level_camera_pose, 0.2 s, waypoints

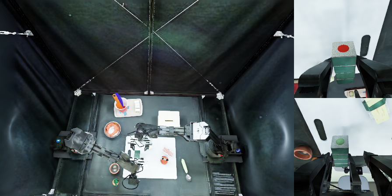R -39 1108 190, -6 94 -33, 100 5 -6, 60. L -58 1148 128, 1 97 23, -100 0 8, 37. Camera 1221, 1 89 46, 100 -1 0
R490777298494594467600505494060 L486787282501597523400500508037

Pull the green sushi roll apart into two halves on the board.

R486774296496595469600501491060 L486787282502597523400500508000
